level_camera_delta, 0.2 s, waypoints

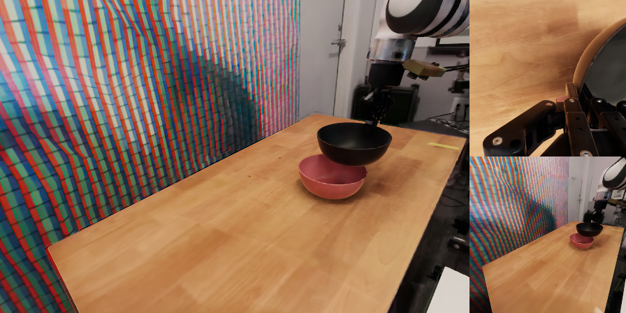R 343 261 654, -16 98 -10, -80 -18 -58, 4. Camera 408, -3 43 90, 100 7 0

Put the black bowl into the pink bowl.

R474502500497501502496
